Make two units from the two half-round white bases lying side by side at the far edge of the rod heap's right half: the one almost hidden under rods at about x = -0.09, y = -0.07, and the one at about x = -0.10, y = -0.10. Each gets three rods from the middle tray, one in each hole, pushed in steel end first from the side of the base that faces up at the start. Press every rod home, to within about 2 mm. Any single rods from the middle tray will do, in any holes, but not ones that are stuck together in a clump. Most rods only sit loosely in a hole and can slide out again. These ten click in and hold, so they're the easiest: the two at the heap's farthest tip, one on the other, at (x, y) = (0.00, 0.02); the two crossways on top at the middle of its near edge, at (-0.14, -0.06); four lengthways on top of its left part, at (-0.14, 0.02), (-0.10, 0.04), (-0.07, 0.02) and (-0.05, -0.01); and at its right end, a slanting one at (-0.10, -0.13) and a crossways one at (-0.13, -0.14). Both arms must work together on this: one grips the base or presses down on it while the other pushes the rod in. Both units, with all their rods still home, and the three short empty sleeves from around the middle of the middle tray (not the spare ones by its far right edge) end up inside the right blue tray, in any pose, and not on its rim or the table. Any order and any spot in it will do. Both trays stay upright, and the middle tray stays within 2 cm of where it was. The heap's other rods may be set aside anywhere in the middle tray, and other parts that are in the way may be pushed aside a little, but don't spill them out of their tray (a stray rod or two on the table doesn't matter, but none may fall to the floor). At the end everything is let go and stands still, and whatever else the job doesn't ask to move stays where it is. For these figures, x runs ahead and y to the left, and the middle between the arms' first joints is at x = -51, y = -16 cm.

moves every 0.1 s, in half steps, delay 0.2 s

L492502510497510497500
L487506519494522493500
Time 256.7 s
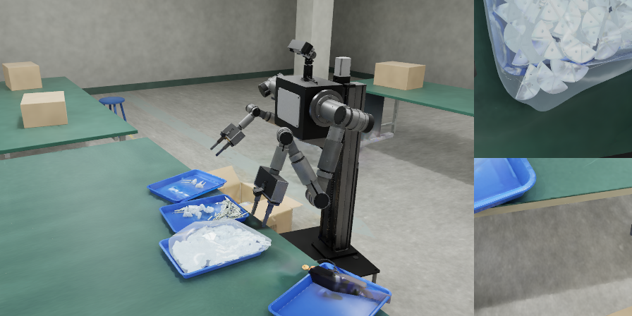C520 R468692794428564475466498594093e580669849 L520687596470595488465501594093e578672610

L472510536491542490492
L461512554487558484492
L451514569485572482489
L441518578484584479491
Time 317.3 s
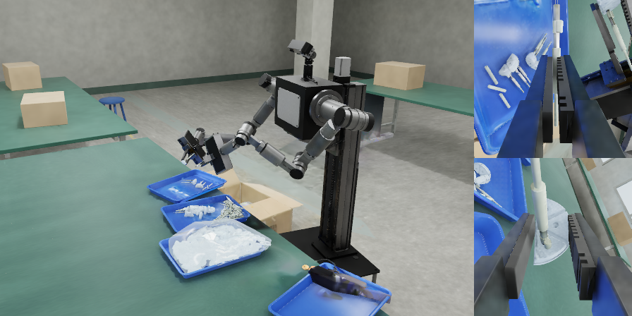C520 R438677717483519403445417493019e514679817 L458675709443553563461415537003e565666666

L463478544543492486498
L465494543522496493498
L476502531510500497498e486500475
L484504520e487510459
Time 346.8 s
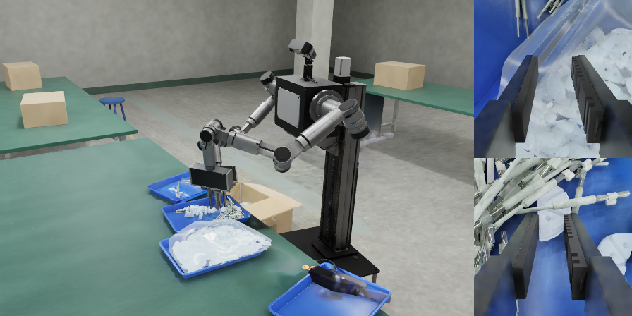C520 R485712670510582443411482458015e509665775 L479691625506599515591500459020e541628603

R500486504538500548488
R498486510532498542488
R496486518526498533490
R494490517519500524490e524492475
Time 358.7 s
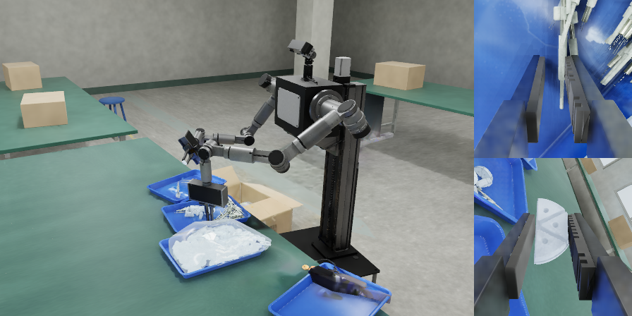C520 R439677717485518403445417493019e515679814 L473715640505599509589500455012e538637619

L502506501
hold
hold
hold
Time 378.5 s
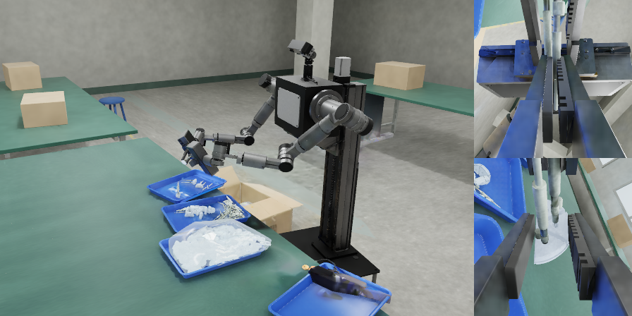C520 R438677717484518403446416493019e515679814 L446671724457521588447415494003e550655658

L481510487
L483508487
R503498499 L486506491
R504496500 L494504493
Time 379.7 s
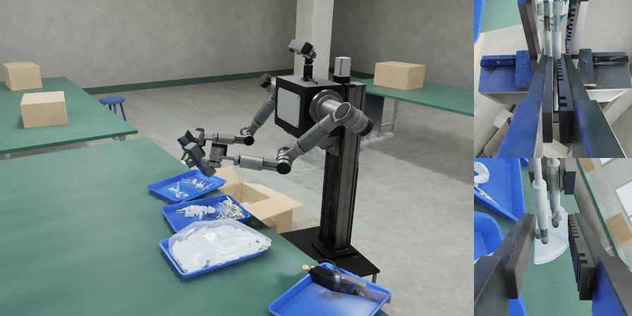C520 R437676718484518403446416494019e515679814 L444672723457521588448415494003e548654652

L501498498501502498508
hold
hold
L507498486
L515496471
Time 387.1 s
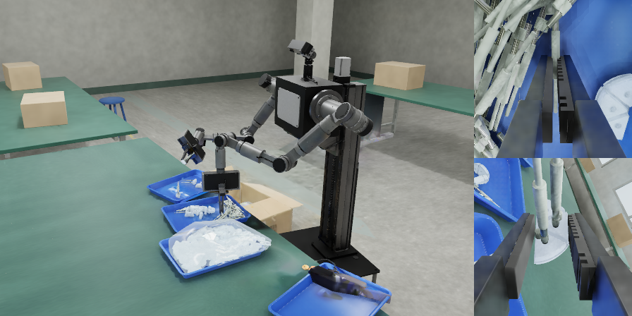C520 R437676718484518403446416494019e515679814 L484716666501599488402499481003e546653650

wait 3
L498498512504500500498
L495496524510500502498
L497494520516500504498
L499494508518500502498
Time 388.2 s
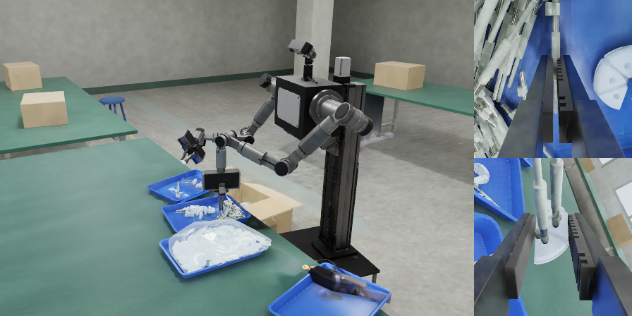C520 R437676718484518403446416494019e515679814 L483715670498600504402499481003e547656646

L499470504
L499478504
L499486504
L499490502
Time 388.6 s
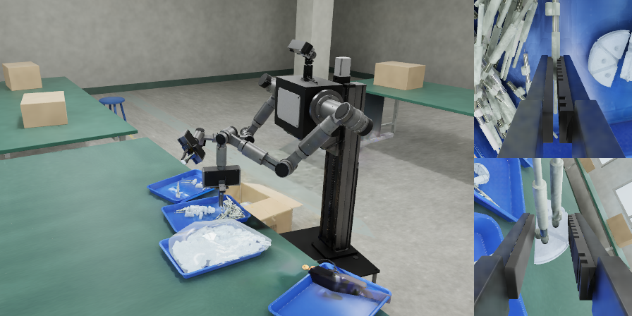C520 R437676718484518403446416494019e515679814 L483710671497599510402499481003e548656645

L500496500
hold
hold
hold
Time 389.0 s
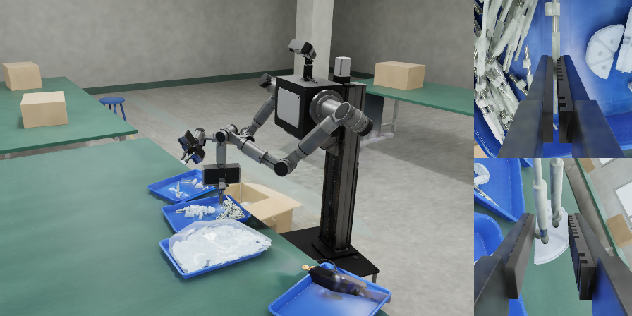C520 R437676718484518403446416494019e515679814 L483708671497599510402499481003e547655645

L500482500
L500464500
L484448526517512513498
L471440551534522523498
L459442570544530536498
L450442588551538547498
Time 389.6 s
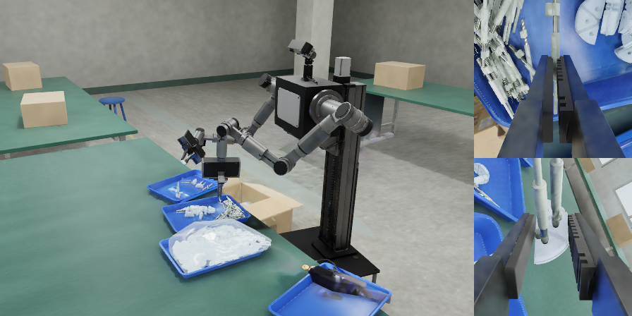C520 R437676718484518403446416494019e515679814 L480699675492598519401494487003e547655645

L449442592551534553498
L449444592549530557498
L451444593548528560498
L450440595547524564498
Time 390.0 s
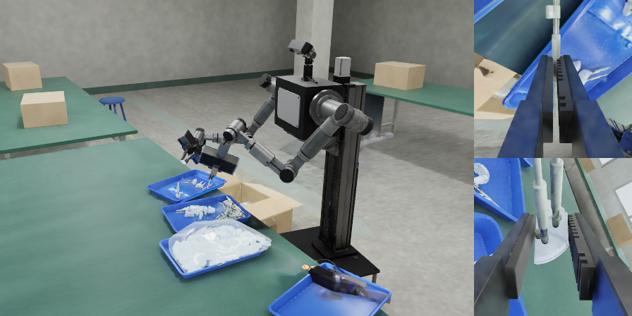C520 R437676718484518403446416494019e515679814 L469685694469576558409459505003e553661644

L451450586541516558498e531522537
L454458579534510551498e518508539
L461476565522506534498
L466494547510502514498
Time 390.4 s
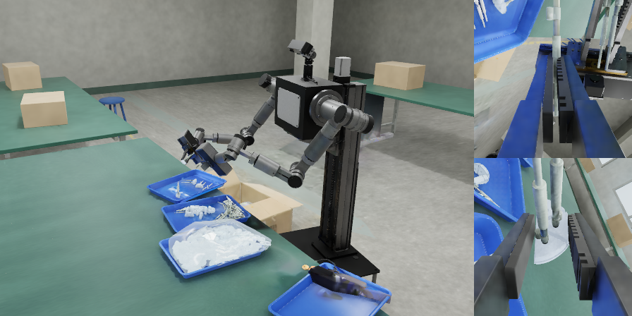C520 R437676718484518403446416494019e515679814 L458673713455534582439421499003e560667648

L476502531504500506498
L484504520
L491502514
L493500508
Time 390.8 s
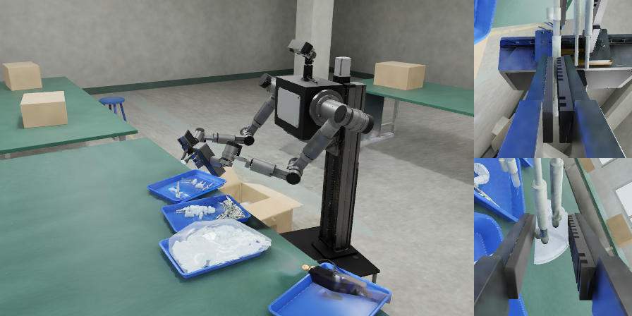C520 R437676718484518403446416494019e515679814 L452672723453523585448415494003e558665652

L497500503
hold
Le497500490
Le497500490
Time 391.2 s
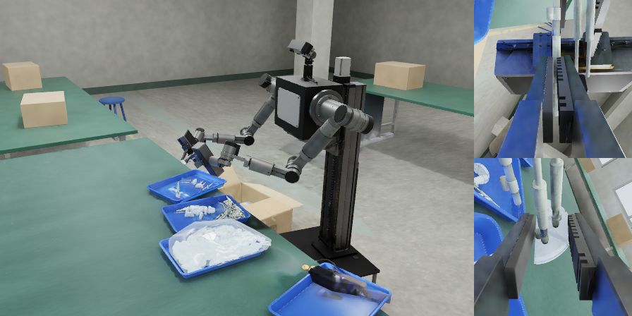C520 R437676718484518403446416494019e515679814 L451672724453523585448415494003e557664652

hold
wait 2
L495494492498498499498
L489484483496496500498
L485492484
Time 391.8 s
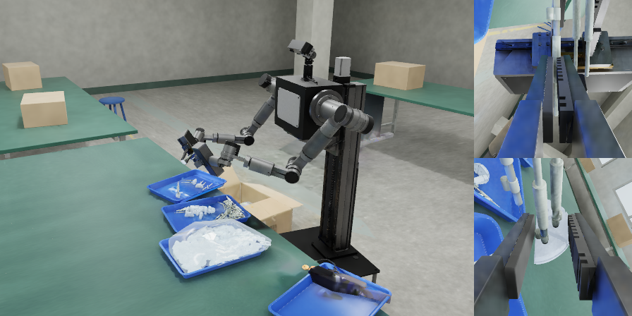C520 R437676718484518403446416494019e515679814 L451672724453522585448415493003e557665652

L481506487
L481508487
L483508489
L483508489
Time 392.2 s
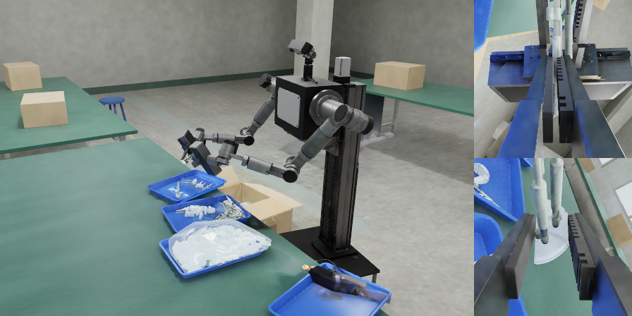C520 R437676718484518403446416494019e515679814 L447671721452524584448415494003e555663650

L483508489
L486508491
L492504493
L500500500
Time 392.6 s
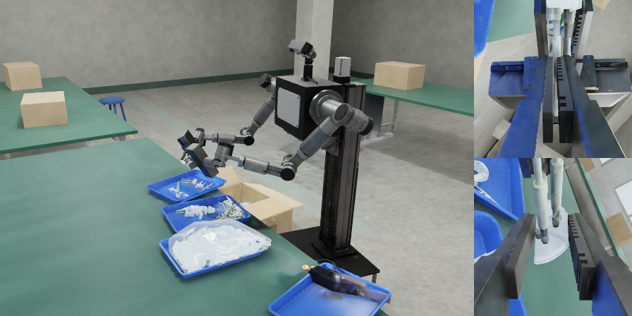C520 R437677718483518403446416494019e515679814 L445673720453523585448415494003e552660648

L506498507
L505498504
L504498501e502504490
Le500502487
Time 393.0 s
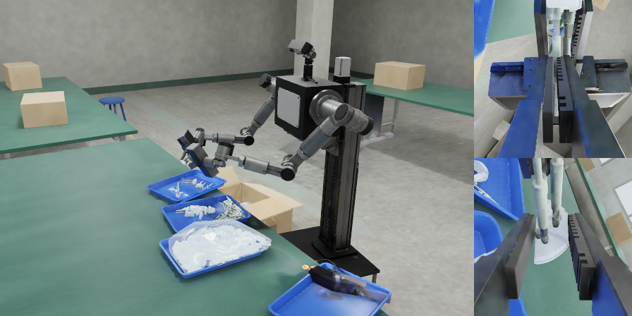C520 R437676718483518403446416494019e515679814 L445673720452524584448415494003e552660648

hold
hold
hold
L503500499499500497514
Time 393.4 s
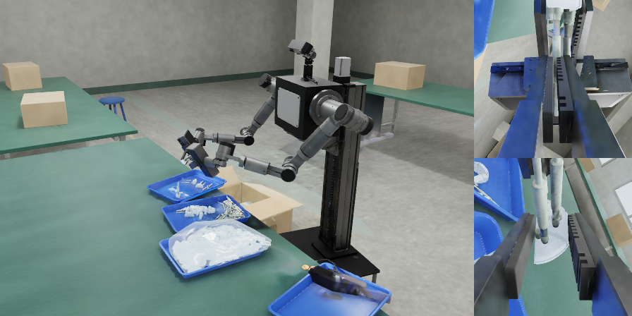C520 R437676718484518403446416494019e515679814 L445673720452524584448415494003e553661647

L504500500499500497508
hold
hold
L508496484
L514492469
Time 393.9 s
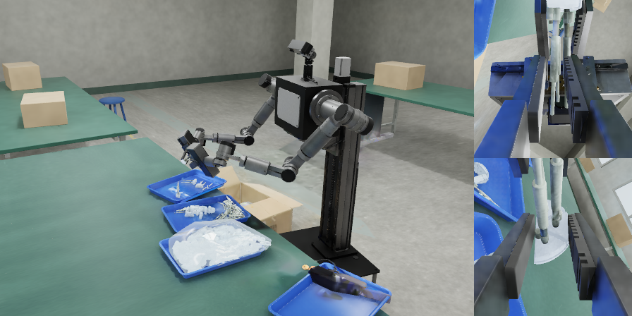C520 R437676718484518403446416494019e515679814 L445673720451524584448415494011e553662647

L524490441
L536482415
L541484396
L543480384
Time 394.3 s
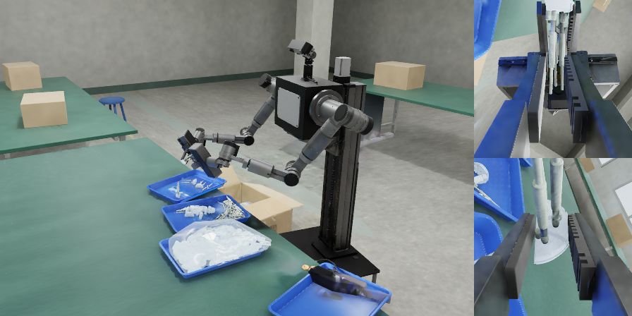C520 R437676718484518403446416494019e515679814 L450670710452525584448415495011e556665642

R500510500503500491490 L539480389
R502520501507498481490 L536480398e521508454
R503534497515500465490 L529484421e516506468
R504546495521502450490 L522488440
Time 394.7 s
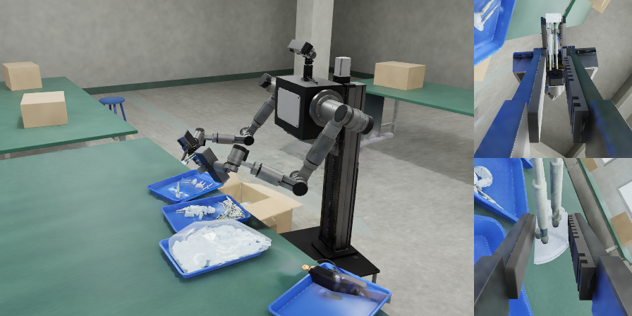C520 R438677717485519403443418493019e515679814 L457666689452525584448415495011e562668630

R505558493526506441490 L515492459
R507568494533510433490 L510496474
R507566492536514432490 L506498485501500503500
R508564490537516435490 L503498491
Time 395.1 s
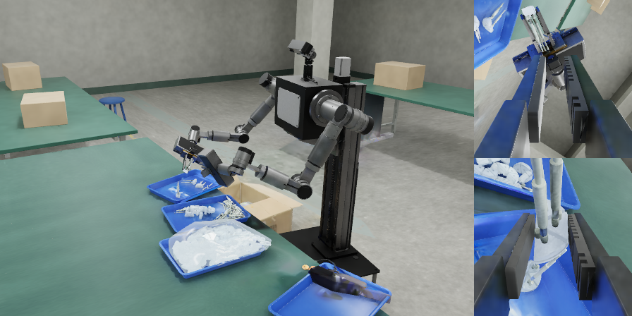C520 R439689716495540409413453484019e506675813 L462664674452525584447415495011e564669623

R507564492530514454490 L503500497
R502566494523512468490
R501556496511506483490
R501546498
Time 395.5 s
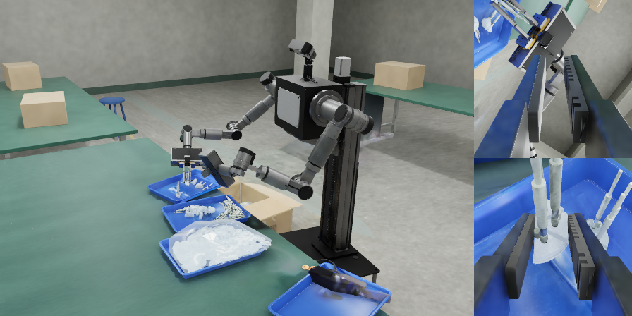C520 R441704715507561421401497489019e498669807 L463663673451524584448414494011e565669622

R503532499
R502520501
R500514500
R500510500
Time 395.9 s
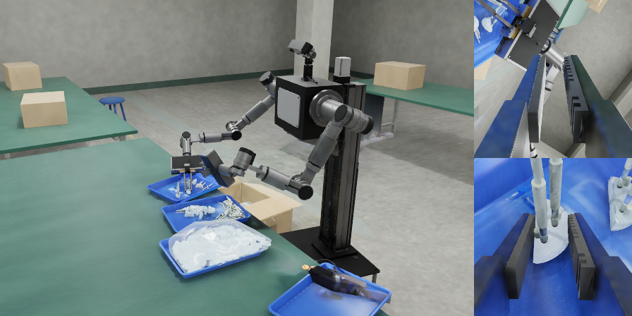C520 R442713715510563423401503489019e497668805 L463663673451524584449414494011e565669622

R500504500500500500518
R500500500500500500518
R500500500500500500513
hold
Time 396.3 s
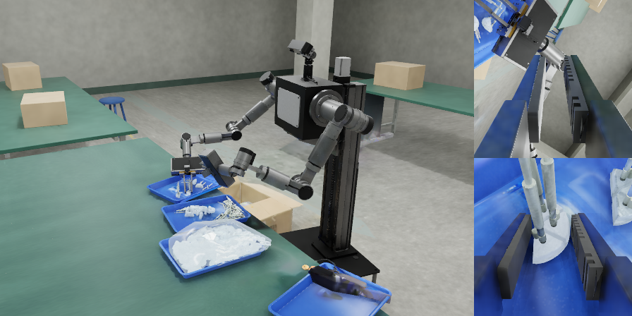C520 R441715714510563423401503490029e497668805 L463663673451524584449414494011e565669622

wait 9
R496488516
R493476530
R492456546
R491438559
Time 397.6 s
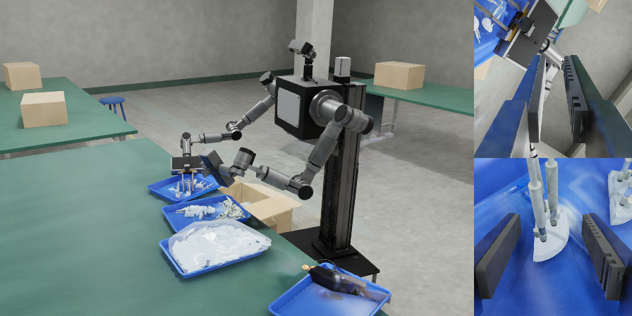C520 R441713716510563423401502490036e497668806 L463663673451524584449414494011e565669622

R493438548
R495440532
R495456519
R498474512
